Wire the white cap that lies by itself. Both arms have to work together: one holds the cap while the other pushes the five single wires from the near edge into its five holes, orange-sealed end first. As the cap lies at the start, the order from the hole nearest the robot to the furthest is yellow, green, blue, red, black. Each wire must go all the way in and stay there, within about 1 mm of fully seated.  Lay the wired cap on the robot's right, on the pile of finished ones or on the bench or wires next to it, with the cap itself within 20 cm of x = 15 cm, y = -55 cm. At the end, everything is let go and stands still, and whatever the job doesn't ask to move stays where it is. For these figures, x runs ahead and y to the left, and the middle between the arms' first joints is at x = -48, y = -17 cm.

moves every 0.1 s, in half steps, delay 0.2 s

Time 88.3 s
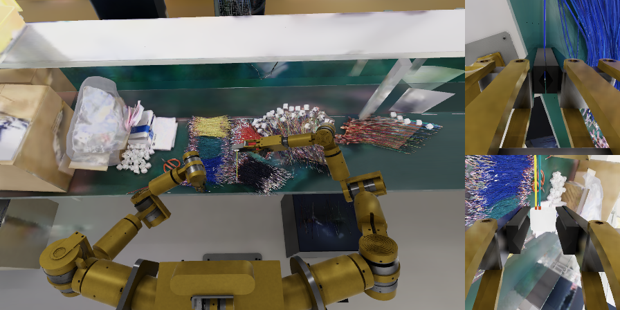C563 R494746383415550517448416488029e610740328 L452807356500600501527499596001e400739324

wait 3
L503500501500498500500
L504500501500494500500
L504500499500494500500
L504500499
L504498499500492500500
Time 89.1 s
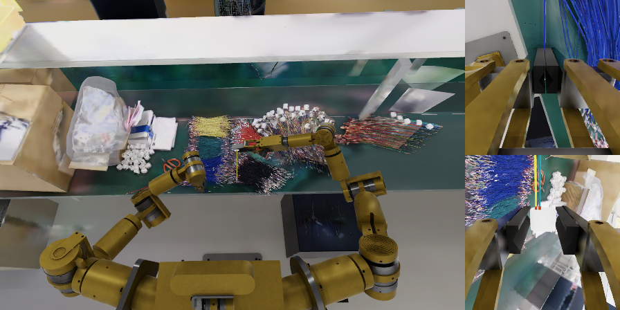C563 R494746383415550517448416488029e610740328 L451807356500600501525500597001e400739323

L503498497500484500500
L505500496500484500500
L505500496500486500500
L505500496500484500500
L504500494500482500500
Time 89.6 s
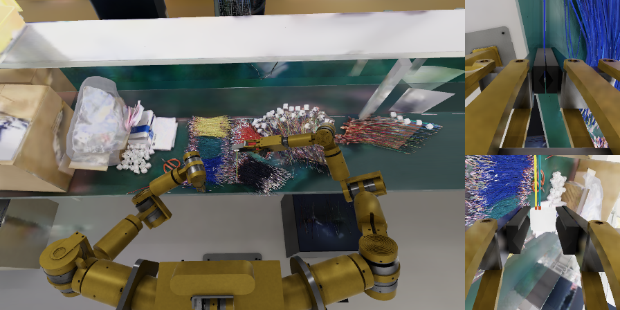C563 R494746383415550517448416488029e610740328 L452806356500600501514499599001e401739323

L503500495500482500500
L503500497500490500500
hold
hold
hold
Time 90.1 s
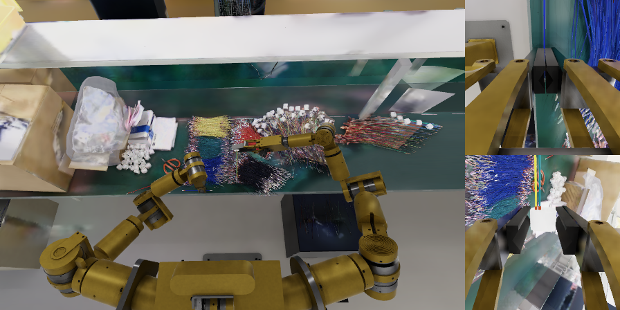C563 R494746383415550517448416488029e610740328 L453806355499600501501499600001e402740322

hold
L500500500500500500510
L500500500500500500510
L500500500500500500508
hold
hold
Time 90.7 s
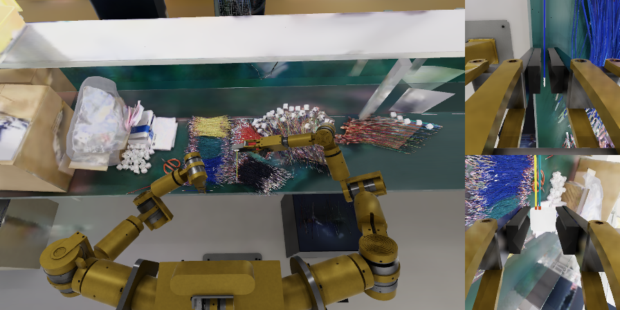C563 R494746383415550517448416488029e610740328 L453806355499600501501499600008e402739322

hold
hold
L500482500
L500464500
L503474503
L503490503
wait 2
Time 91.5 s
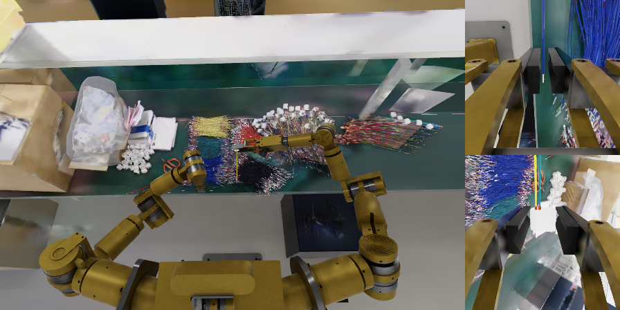C563 R494746383415550517448416488029e610740328 L453802355499600501501499600008e402738323

L477504501e482512502
L427514501497500499500e441536501
L382522501e410554496
L395520501e422546493
L449510500e462522494
L487504500
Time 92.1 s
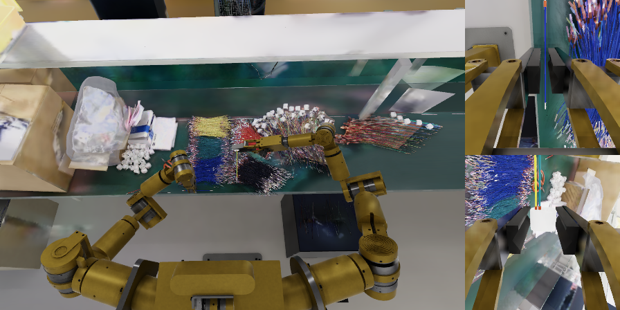C563 R494746383415550517448416488029e610740328 L438804355500600500502500600008e393744323

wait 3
L498502501
L498504501
L498504501
L496504501e512514485
L496504501e516516484
L504506494
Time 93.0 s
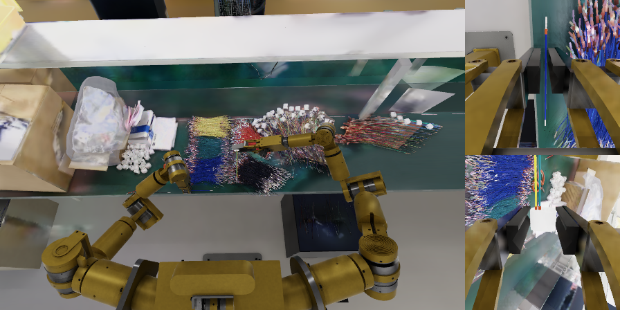C563 R494746383415550517448416488029e610740328 L433805355500600500501500600008e389746322

L501504497
L500502500
L500504500
L500506500e509510489
L500506500e509510489
L504504494
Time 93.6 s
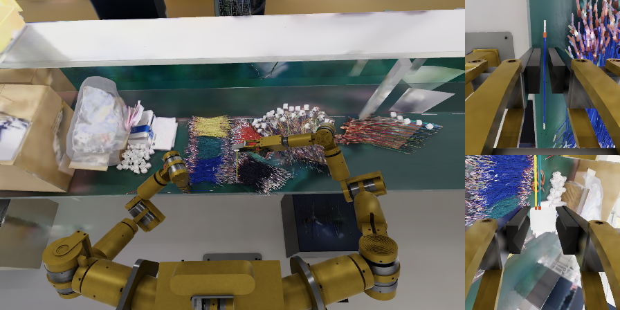C563 R494746383415550517448416488029e610740328 L433806355500600500501500600008e391748320

L500500500
L500500500
hold
hold
L500502500
L500504500
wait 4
L499502498500500500495
L499502498500500500495
L499502498500500500495
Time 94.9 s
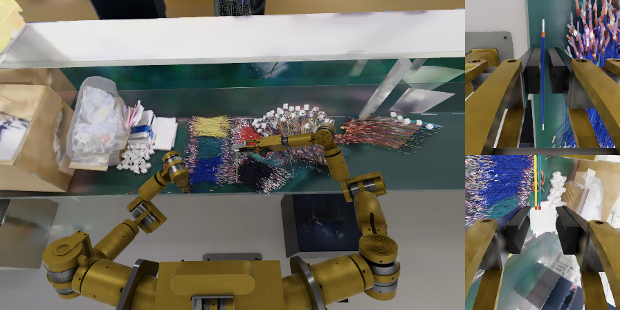C563 R494746383415550517448416488029e610740328 L433807355500600500501500600008e392749319

L502500499
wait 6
L498454501
L500410500
L506434506
L506478504
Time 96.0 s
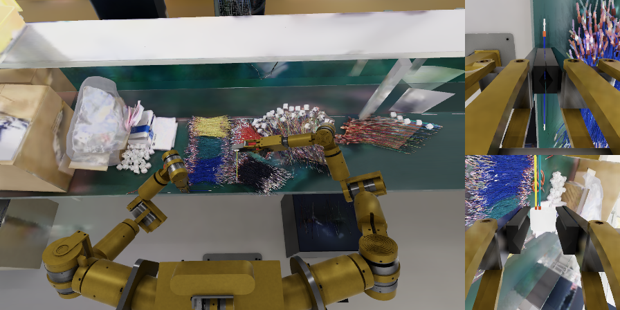C563 R494746383415550517448416488029e610740328 L432802354499600499501501600001e393748320

hold
hold
L501498502500502500500e499498503
L498496507499508498500e492494507
L495490510501516496500e483492512
L491484516502524493500e474488517
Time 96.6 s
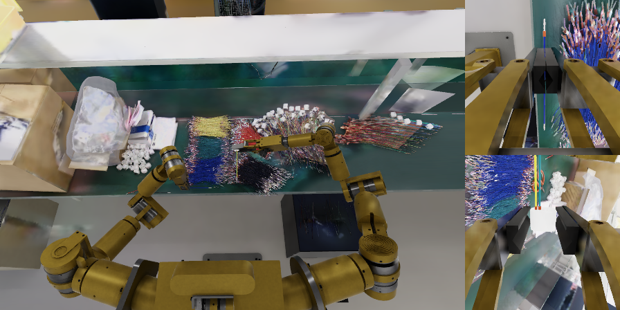C563 R494746383415550517448416488029e610740328 L433796355500600500503500600001e394744323

L488478521502532493500e465484520
L485474524503538491500e458480525
L481468525504542488500e451478525
L479462524504546488500e446474527
L478458522506550487500e441468526
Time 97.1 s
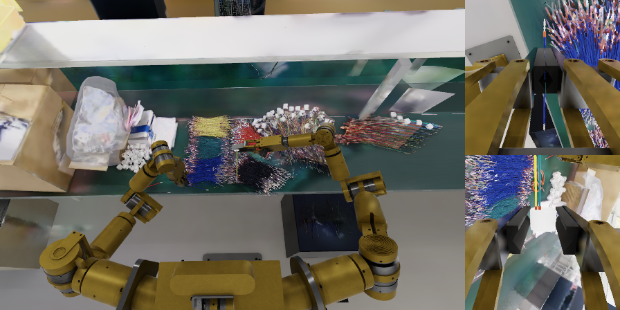C563 R494746383415550517448416488029e610740328 L431791358507600500532498595001e386740327

L475454521508552487500e436468524
L472450518511552488500e435466520
L472448516513552487500e434466518
L472448510514552485500e432466512
L472448505515550487500e434466510
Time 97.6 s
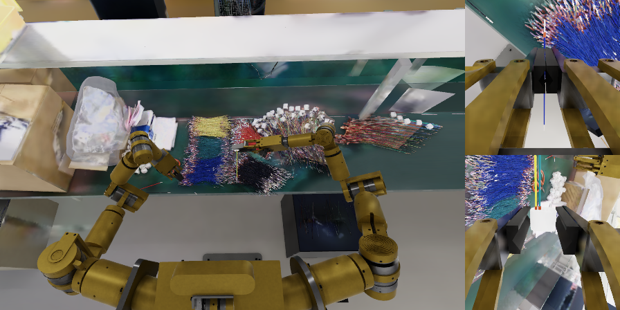C563 R494746383415550517448416488029e610740328 L426780362519598499573486567001e371733333

L473448501513548487500e439464506
L475450496513546489500e442466505
L477454495515542489500e445470499
L478458492513536489500e451474498
L480464492510530492500e459478497
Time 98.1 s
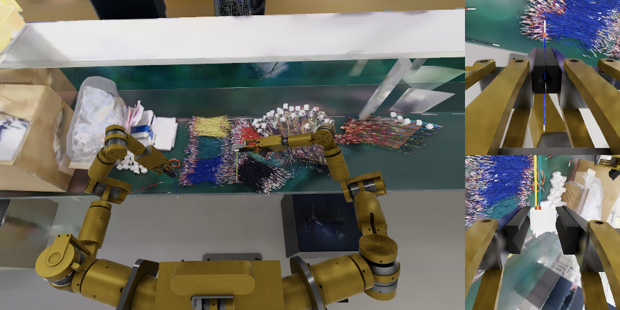C563 R494746383415550517448416488029e610740328 L421767361531595498593470523001e356725335

L485470492510526492500e467482496
L490478495507518496500e475488496
L492488496503510497500e485492499
L496494499e493498498
hold
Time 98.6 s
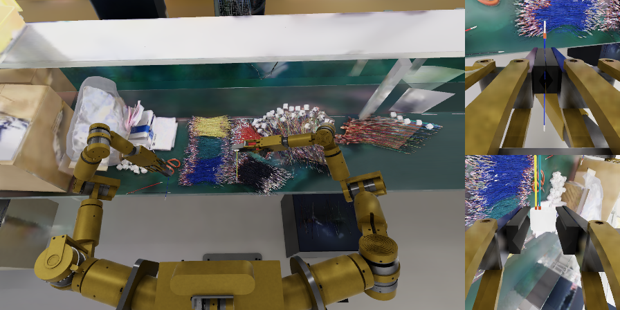C563 R494746383415550517448416488029e610740328 L417760359536593498593464497001e348720334

hold
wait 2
R489500504e492502501
R459502516498504507490e466512499
R418506525496506514490e432524493
R379518524492506515490e401530489
